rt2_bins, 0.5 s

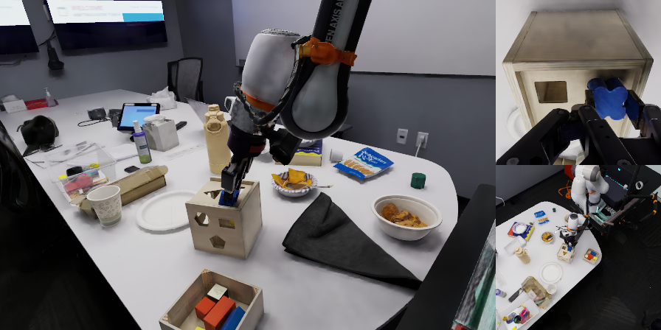R 515 215 162, 31 16 -94, -43 90 2, 36. Camera 68 550 483, 68 -60 -42, -68 -73 -8

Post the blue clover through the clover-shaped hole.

0 131 129 126 113 155 127 253
